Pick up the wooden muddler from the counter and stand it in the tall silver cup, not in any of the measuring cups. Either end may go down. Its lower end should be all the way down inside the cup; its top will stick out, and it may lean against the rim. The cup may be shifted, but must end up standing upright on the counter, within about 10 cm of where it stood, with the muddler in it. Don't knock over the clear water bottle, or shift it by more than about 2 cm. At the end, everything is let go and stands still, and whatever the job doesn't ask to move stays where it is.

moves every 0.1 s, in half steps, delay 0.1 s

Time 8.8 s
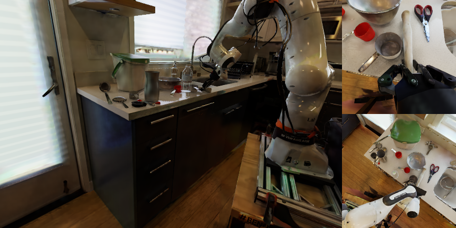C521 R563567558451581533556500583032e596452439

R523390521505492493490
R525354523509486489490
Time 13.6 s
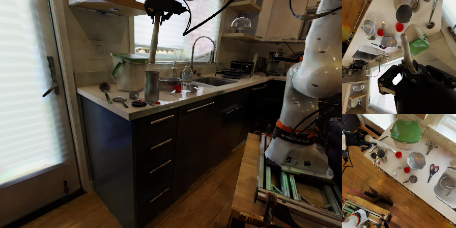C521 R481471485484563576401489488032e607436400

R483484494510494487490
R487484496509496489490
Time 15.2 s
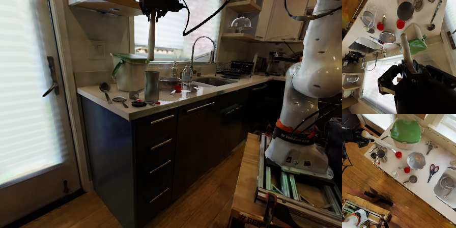C521 R477468483484559580402500481032e604437401

hold
hold
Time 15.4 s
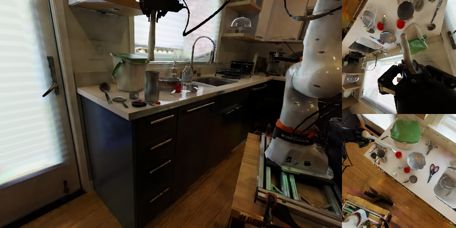C521 R477468483485559580402500481032e604437401

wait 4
R502504500486500498490
R502508500471500495490
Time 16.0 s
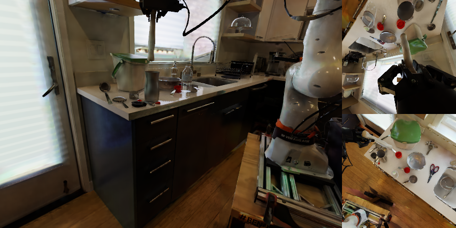C521 R477468483485559579402500481032e604437401

R500510500459500493490
R496510500455500491490
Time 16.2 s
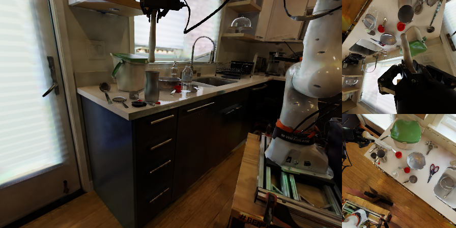C521 R478469483485564575402500481032e603437401

R492510501453500492490
R488514501453500492490
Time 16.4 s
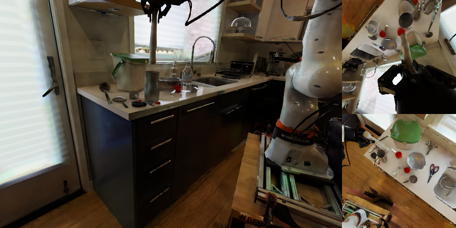C521 R479469482487572568402500481032e602438402

R486514504455500493490
R484512504459500493490
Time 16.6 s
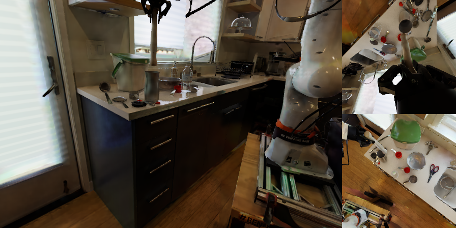C521 R479470482489580559402501481032e599438404

R484508504467500496490
R484506504473500497490
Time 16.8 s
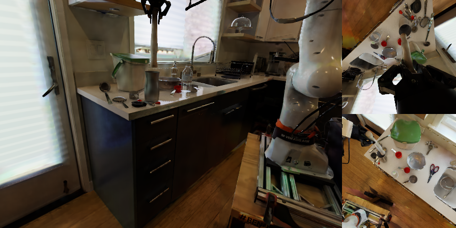C521 R479471482491585552402501481032e596440405

R486504502482500500490
R488502501488500499490
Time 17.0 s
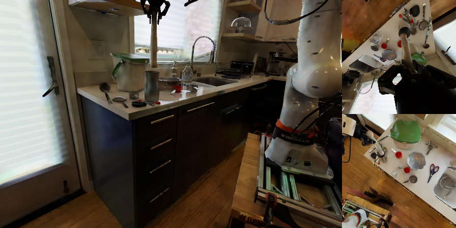C521 R478472483492588547402501480032e593441407

R492502501492500501490
R494500499492502501490
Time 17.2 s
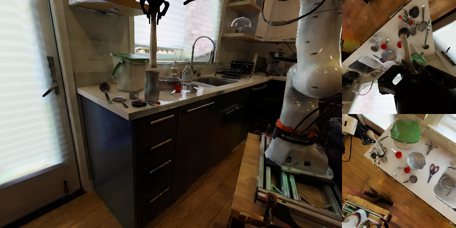C521 R478472483492588546402501480032e592442408

R496502499492502503490
R498500500494502503490
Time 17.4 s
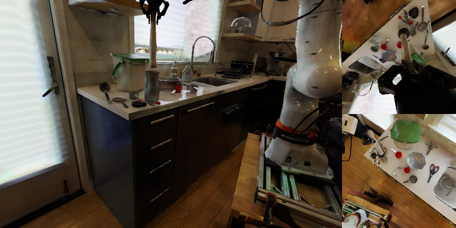C521 R477472483492589545402501480032e591442408

hold
hold
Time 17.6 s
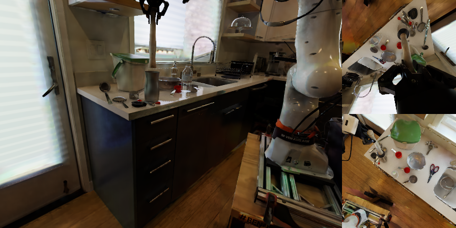C521 R477472483491590544402500481032e591442408

hold
R500502496
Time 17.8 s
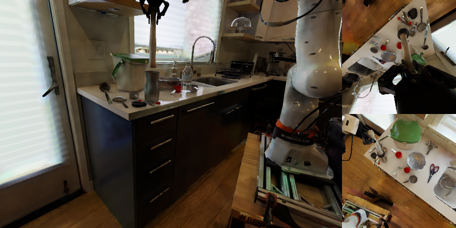C521 R477472483491590543402500481032e591442408

hold
hold
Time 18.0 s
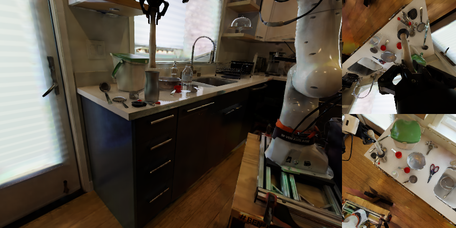C521 R477472483491590543402500481032e590442408

hold
hold
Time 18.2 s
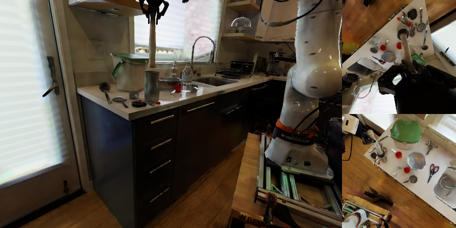C521 R477472483491590543402500481032e590442408

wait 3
R500530502
R499560504
R499564504
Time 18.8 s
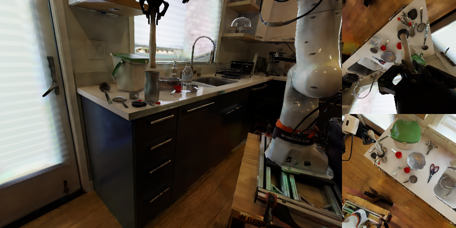C521 R477473483492590543402500481032e590442408

R497578504
R499584504
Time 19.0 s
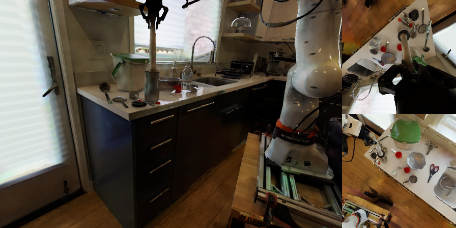C521 R477478483493590542402501481032e591442409

R502588502
R506594501
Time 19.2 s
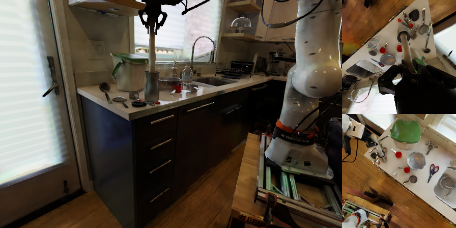C521 R476485483493591542402501481032e591442409

R510594499
R514590500504500503490
